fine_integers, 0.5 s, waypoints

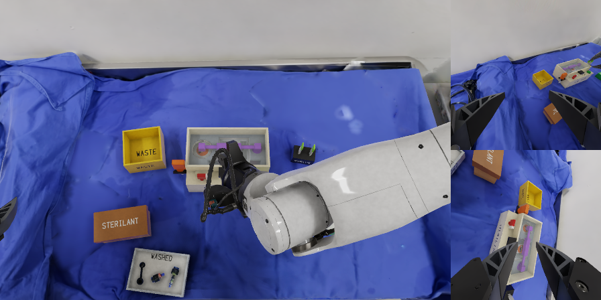R 337 19 180, 53 39 -75, 75 19 63, 33. L 256 415 281, 75 -29 -59, -36 -93 -1, 90. Camera 115 21 825, 37 0 -93, -1 -100 0
33692,1949,18007,15849,22417,9787,3318,25621,41500,28119,26205,-4983,13312,8980

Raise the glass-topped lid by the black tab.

35400,1560,15870,15571,21656,12187,3398,25621,41500,28119,26205,-4983,13312,8980
